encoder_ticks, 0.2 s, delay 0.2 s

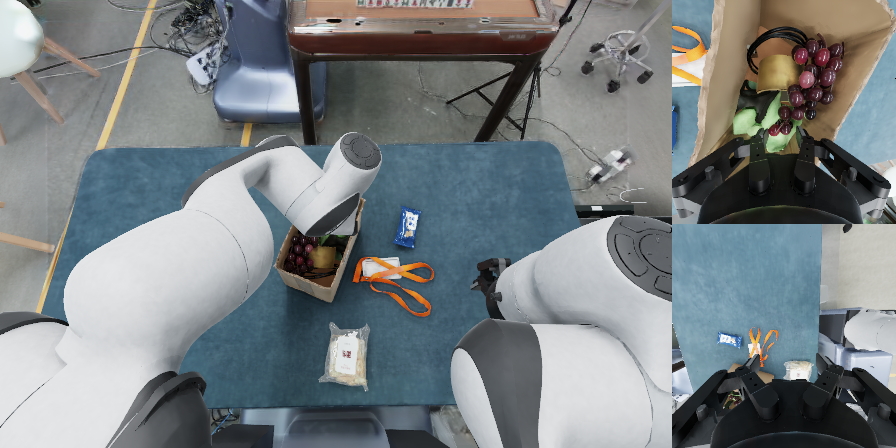R joints 1 -40 0 -153 0 113 44, 333 -249 320, 1 -1 -100, -100 -2 -1, 85. L joints -16 28 -10 -108 25 131 92, 583 25 117, 7 23 -97, -3 97 23, 43. Camera 250 -20 880, 39 1 -92, 3 -100 0
2054,1588,2048,310,2044,3328,2553,85,1868,2367,1937,821,2328,3536,3096,43

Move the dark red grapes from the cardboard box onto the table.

2054,1588,2048,310,2044,3328,2553,85,1866,2366,1938,813,2336,3547,3087,0
